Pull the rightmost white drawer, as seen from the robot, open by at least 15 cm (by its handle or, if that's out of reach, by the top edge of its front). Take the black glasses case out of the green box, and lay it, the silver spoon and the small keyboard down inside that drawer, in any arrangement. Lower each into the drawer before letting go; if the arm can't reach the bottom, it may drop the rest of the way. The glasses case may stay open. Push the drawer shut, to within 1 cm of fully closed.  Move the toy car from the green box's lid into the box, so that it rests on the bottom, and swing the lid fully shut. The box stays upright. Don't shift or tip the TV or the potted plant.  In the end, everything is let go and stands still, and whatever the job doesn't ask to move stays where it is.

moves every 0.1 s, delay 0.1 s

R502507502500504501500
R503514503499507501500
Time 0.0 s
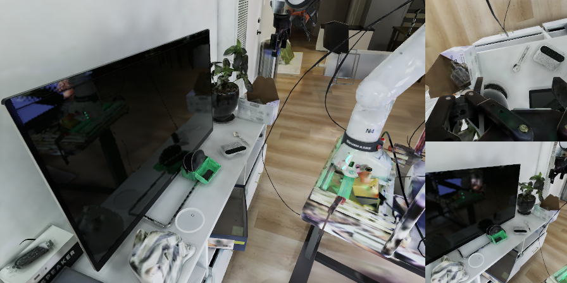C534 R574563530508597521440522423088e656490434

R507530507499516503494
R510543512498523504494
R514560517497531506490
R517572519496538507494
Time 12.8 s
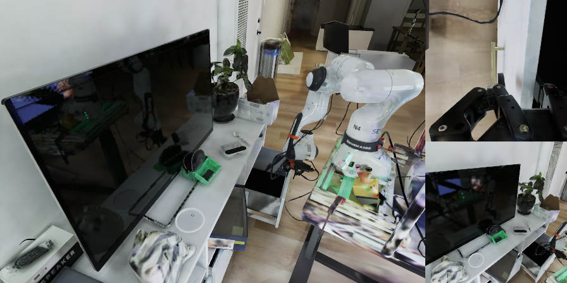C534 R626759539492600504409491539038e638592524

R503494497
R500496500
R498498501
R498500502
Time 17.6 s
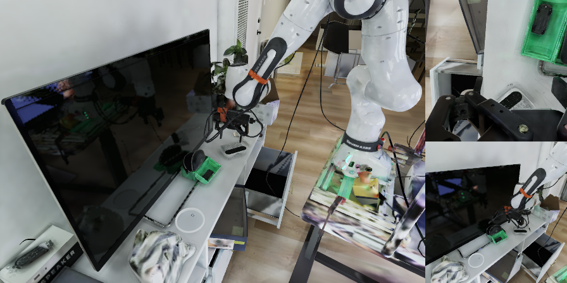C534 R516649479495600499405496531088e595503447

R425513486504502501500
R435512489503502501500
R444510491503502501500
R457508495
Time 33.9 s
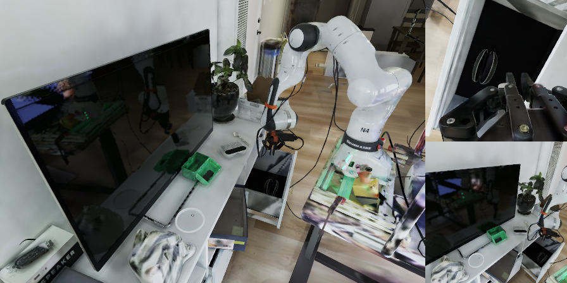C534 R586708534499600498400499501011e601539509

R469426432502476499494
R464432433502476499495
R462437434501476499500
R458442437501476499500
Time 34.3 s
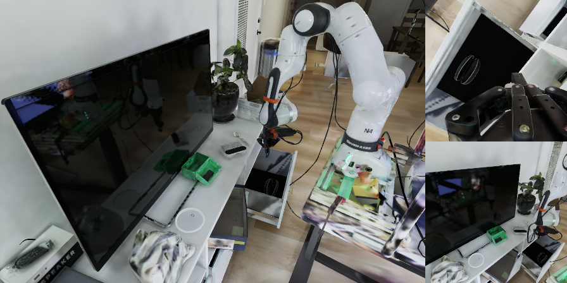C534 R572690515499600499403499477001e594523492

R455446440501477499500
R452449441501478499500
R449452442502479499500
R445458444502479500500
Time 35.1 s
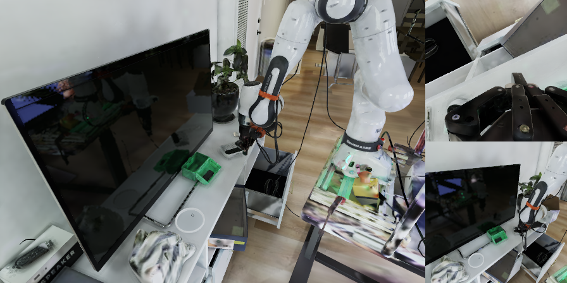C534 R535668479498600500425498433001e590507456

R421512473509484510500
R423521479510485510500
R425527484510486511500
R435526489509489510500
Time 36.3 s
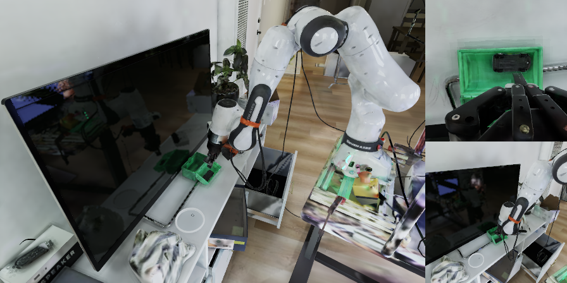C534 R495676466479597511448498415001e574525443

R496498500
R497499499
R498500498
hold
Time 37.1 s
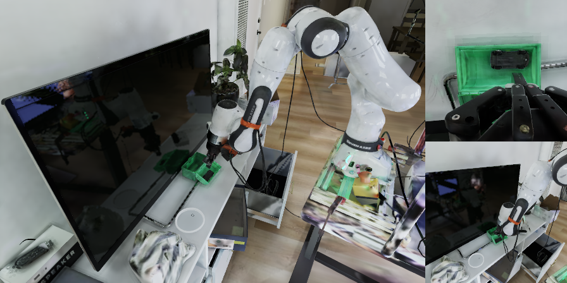C534 R494675466478597513448499415001e573525441

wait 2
R500502500
R499505500
R498507500
R497509500
R496510500
R496510500
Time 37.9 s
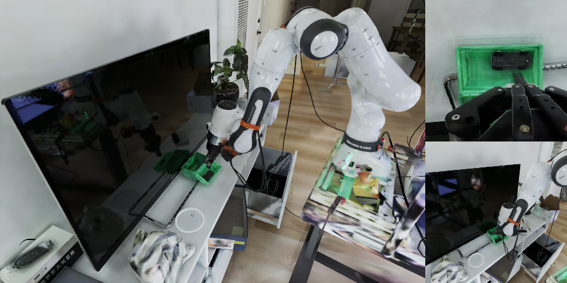C534 R494677466478597513448500414001e573526441

R496510500
R495511500
R495510500
R495510499
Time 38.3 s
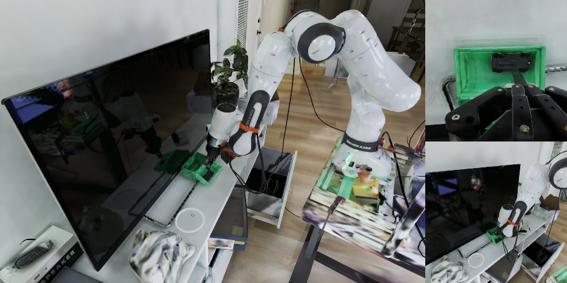C534 R493679466478597513448500414001e571528441

R495511499
R495510499
R495511499
R495511499
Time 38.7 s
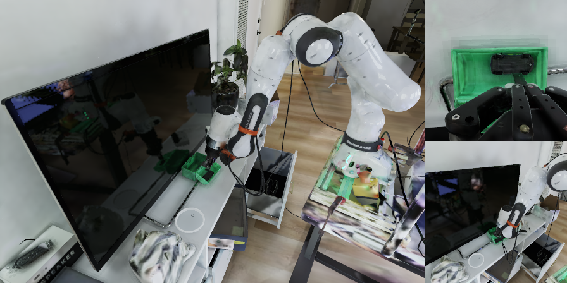C534 R492681467478597514448501414001e570531441

R495510499
R495511499
R495511498
R496510498
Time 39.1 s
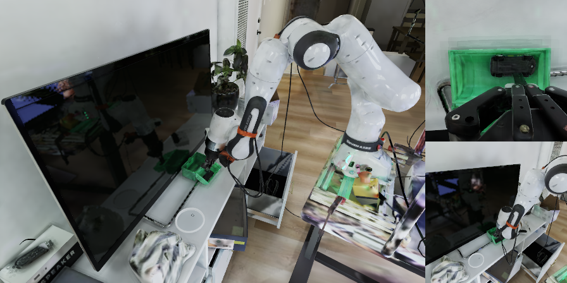C534 R492684467478597514449501414001e569533441

R496510498
R497511498
R497510498
R497509498
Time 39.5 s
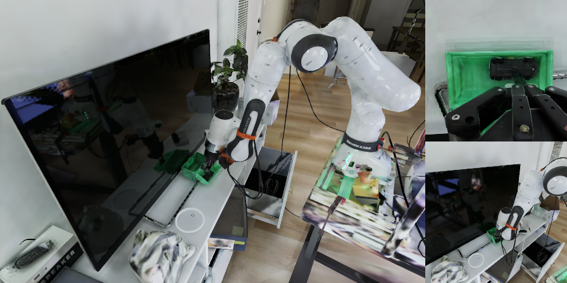C534 R491686467478597514449501414001e568535441

R497507498
R497507497
R498506497
R498507497
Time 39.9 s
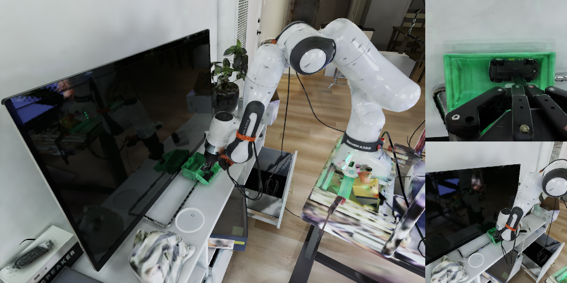C534 R491688467478597514449501414001e567536441

R499508497
R499509498
R499510498
R499511498
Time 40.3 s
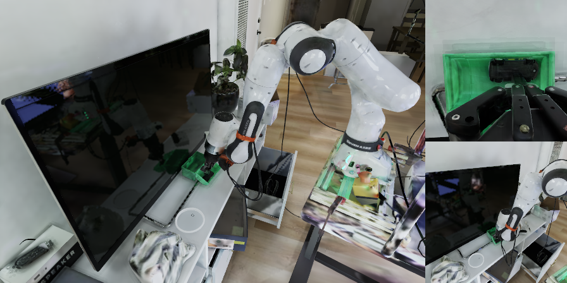C534 R491688467478596514449501414001e567536441

R500500500500500500500
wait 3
R503501500
R505502500
R507502504
R509502508
R511502511
R513502514
R515502516
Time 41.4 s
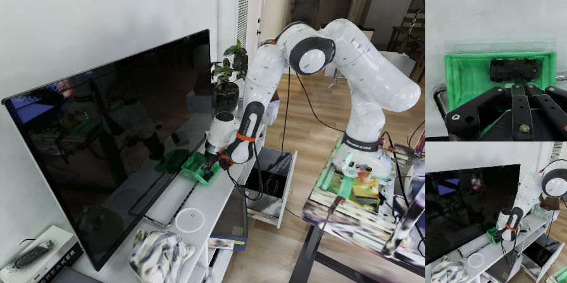C534 R491688468477596515448501414001e567536441

R516502517
R517502517
R518502516
R517495511499498498500
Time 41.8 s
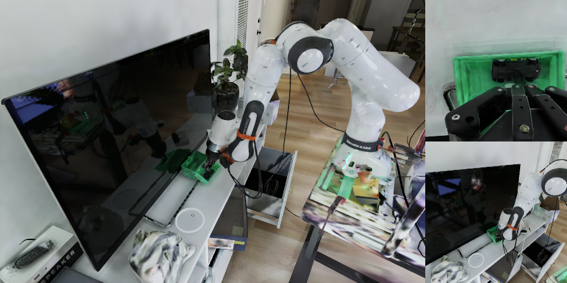C534 R492688472476596516447501415001e567536443

R515488506499498498500
R514481498498497498540
R512473491498497498540
R512468487498497498540
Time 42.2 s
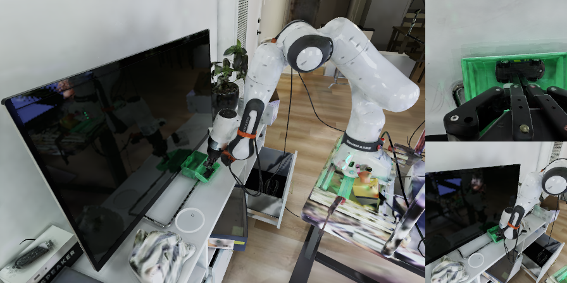C534 R494687475476596516446501416008e568535444

R512465483499497498540
R514472485499497497540
R515480490499498496540
R515488495499499496540
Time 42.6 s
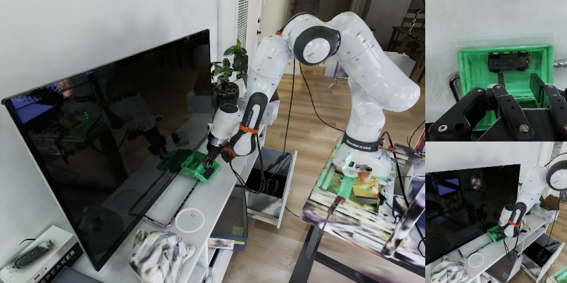C534 R493680471475596515448500415043e570530443

R514492499499499497540
R513494500499499497531
R512494499499499497523
R510493498499499498514
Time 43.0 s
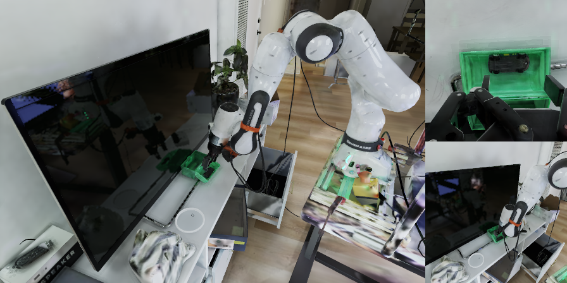C534 R495679471476596515448500415077e571528443

R506494499499499498506
R503496499
R501498500
hold
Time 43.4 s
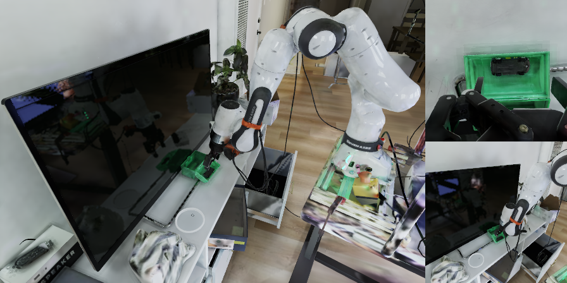C534 R497677471478597514448501415087e573526443

R499502501
R499503501
R498503500
R498502500
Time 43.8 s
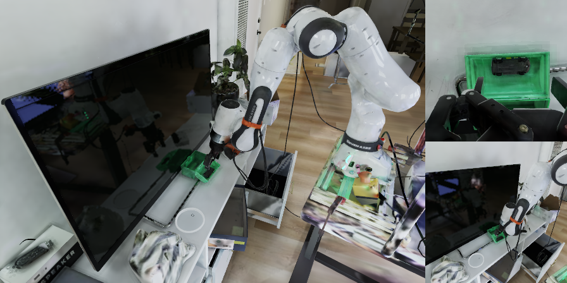C534 R497677471478597514448501414087e573525443

R498502499
R498502499
R498502499
R498502499
R498502500
R498502500
R498502501
R498502501
R498502501
R497501500
R497501500
R498500500
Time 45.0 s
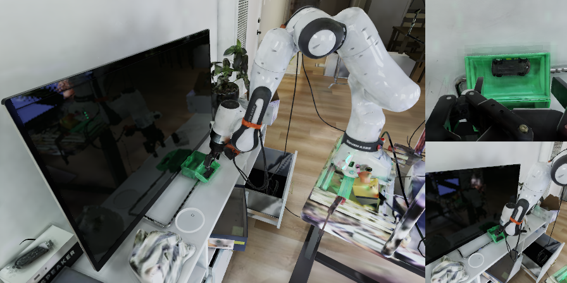C534 R497677471478597514448501414087e573526443

hold
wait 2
R499503501501499501500
R499506502
R499507502
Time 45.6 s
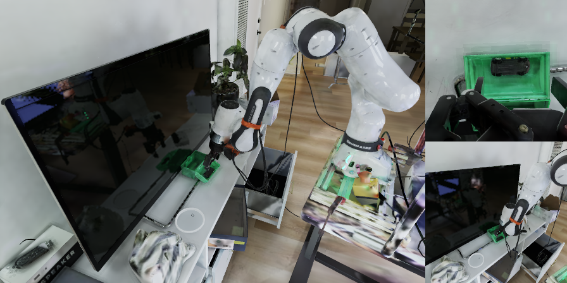C534 R497678471478597514448501414087e573526443

R498508502
R498509502500498501500
R497508503
R497509503
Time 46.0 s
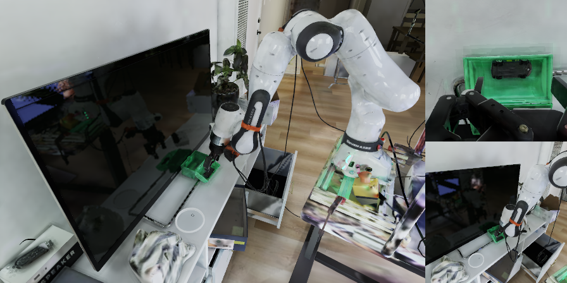C534 R497680471478597514449501414087e571528443

R497509504
R497508503500498501500
R497508502
R497509502
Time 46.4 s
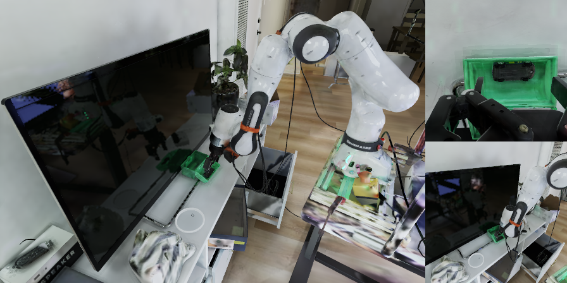C534 R496682472478597513450500413087e570530445

R497508502
R497509502500498501500
R497509502
R497508502
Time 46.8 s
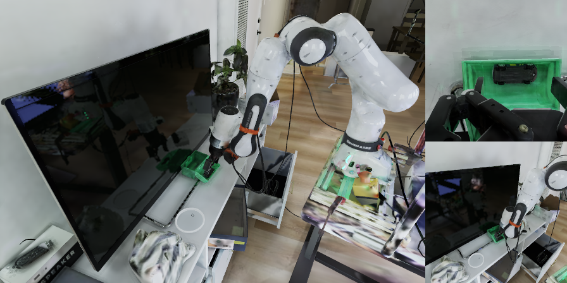C534 R496685472477597513451500413087e569532446

R497508502
R497509502
R497507501
R497508501
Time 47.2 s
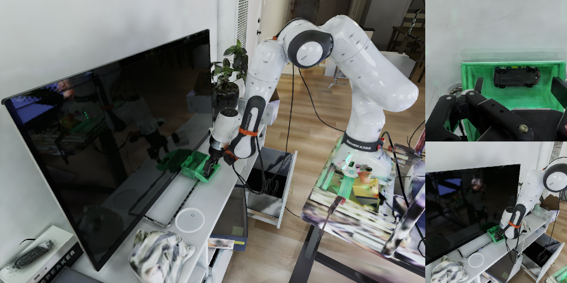C534 R496687473477597513451500413087e568534447

R496508501
R496507501
R496508502
R496508502
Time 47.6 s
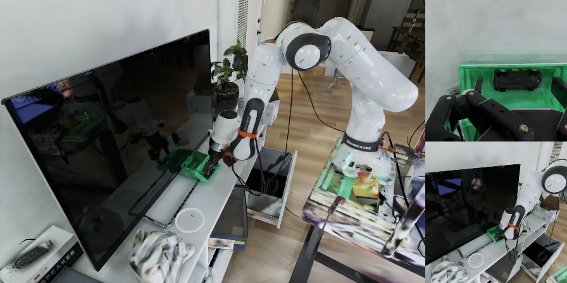C534 R495689473477597513451500413087e567536447

R497507502
R497508501
R496508501
R497507501
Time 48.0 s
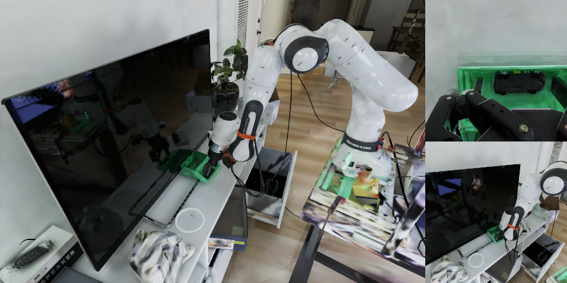C534 R495692473477597513451500413087e566538448

R497504501
R498502501
hold
hold
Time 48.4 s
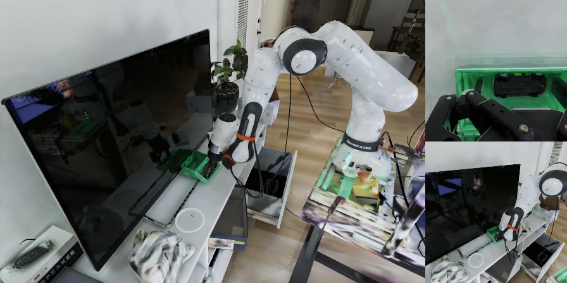C534 R494693474477597513451500413087e566540448

hold
hold
hold
hold
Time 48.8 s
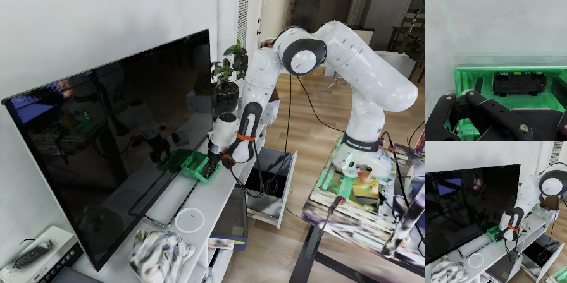C534 R494693474477596513452500412087e566540448

hold
hold
R500500499500499500460
R500500500500499500460
R500500500500500500460
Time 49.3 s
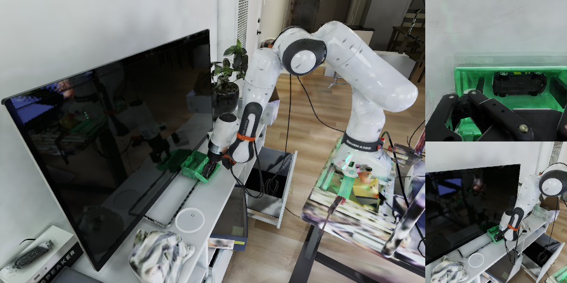C534 R494693474476596513452500412079e566540448

R501500500500500500460
R501500500500500500460
R501500500500500500460
R501500500500500500460
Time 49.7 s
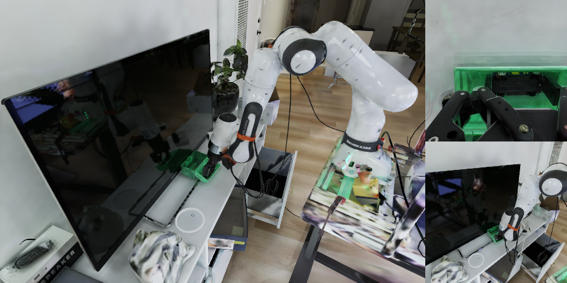C534 R494693474476596513452500412067e566540448

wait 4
R502491500
R503482499
R505466498
R508452497
R506443499
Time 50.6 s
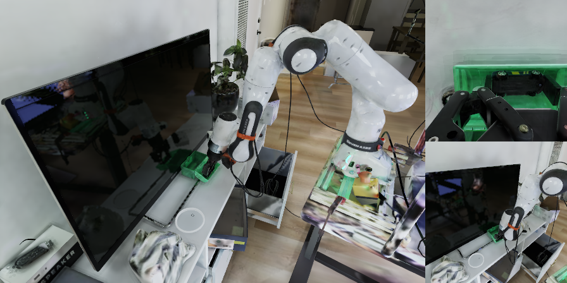C534 R493690474475596513453499412067e567538449

R505441501500500497490
R495448507499500494490
R486456513498500492490
R475471519499500493490
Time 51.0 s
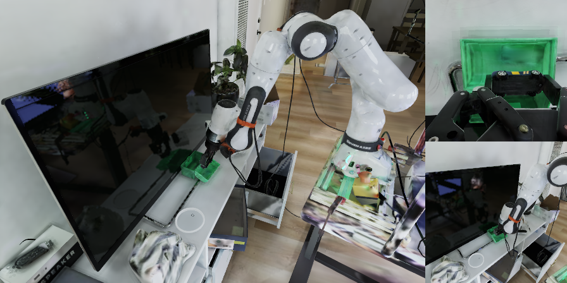C534 R490677475475596512453499412067e571529449

R465485524499500494490
R466504524500500496490
R468520520500500497490
R476535512
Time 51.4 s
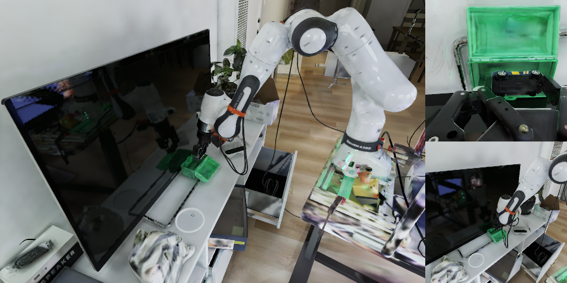C534 R482671481479597511453499412067e572528452

R482543505
R486541501
R487536500
R486528501
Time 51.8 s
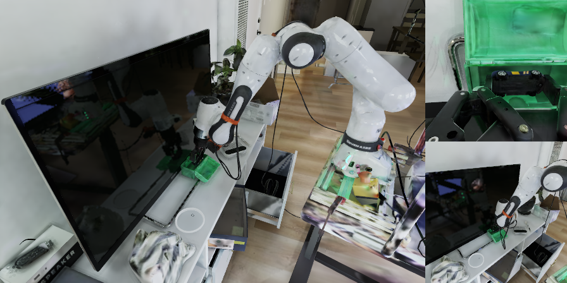C534 R479682484481598511453500412067e567538454

R486522501
R486518501
R487516501
R489510500
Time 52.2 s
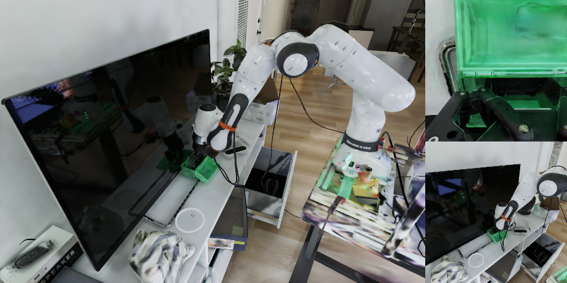C534 R478690485482598511453501412067e565544455

R490506500
R492502499500500501514
R492500498500500501513
R493499498500500500513
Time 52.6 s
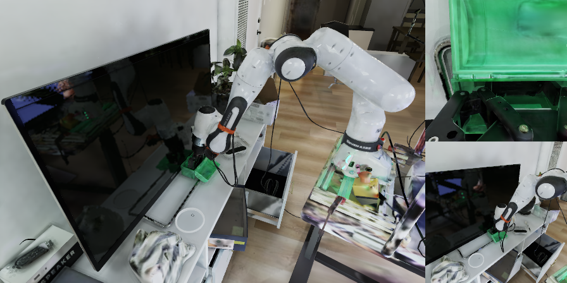C534 R477692485481598511453501412070e564547456

R494499498500500500506
R496499498
R498501498
hold
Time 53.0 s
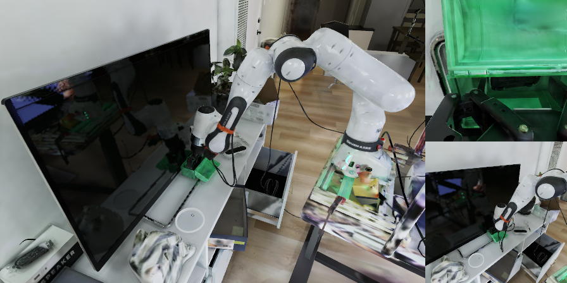C534 R475691485480597511453500412080e564547455

hold
hold
hold
hold
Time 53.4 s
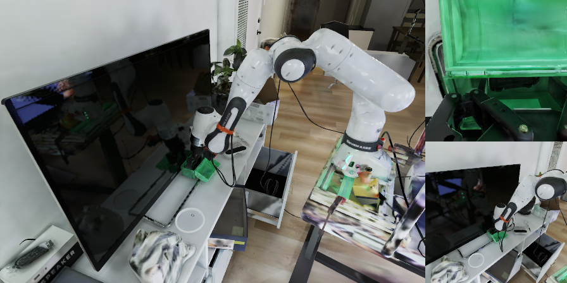C534 R475692485481598510453500412080e564548455

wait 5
R501499501
R501499501
R501499501
R501499501
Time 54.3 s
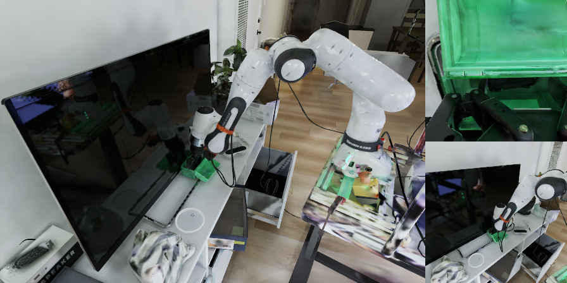C534 R475692484481598510453500412080e564548455

R501499501
hold
hold
hold
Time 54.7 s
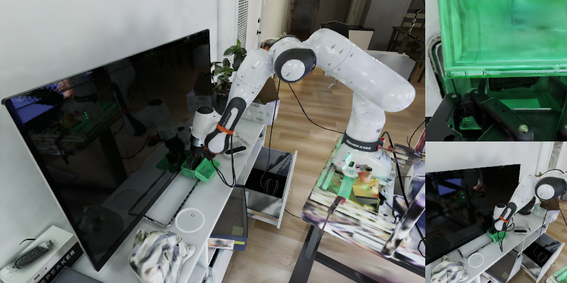C534 R475692484481598511453501412080e564547455

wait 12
R503491499
R504483498
R507468497
R510457495
R515455499499501500500
R520457503
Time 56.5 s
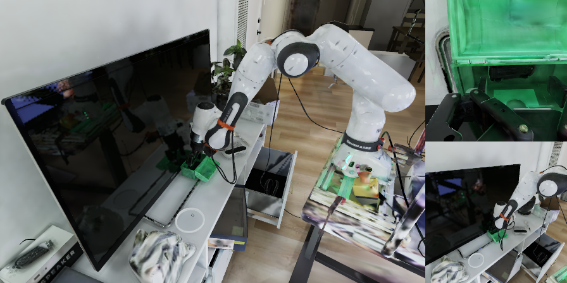C534 R475685484480597511453501412080e565542454

R530467516498504498492
R537475526497506497492
R547480541495509497486
R554481552494511497491
